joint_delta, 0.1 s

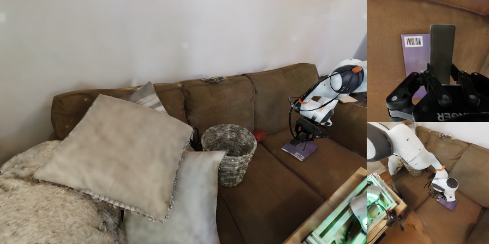R joints -33 73 -16 -81 45 152 10, 449 -496 97, 11 0 -99, 99 3 11, 46. Camera 79 707 864, 69 -45 -57, -52 -85 5

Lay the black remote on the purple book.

R464596486629468464504461
